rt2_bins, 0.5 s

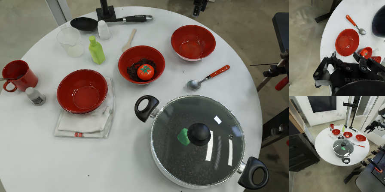R 441 -317 127, 14 33 -93, 42 83 36, 72. Camera 580 302 667, 5 -46 -89, -100 -7 -2

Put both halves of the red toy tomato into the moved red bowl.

0 161 164 132 115 138 102 46
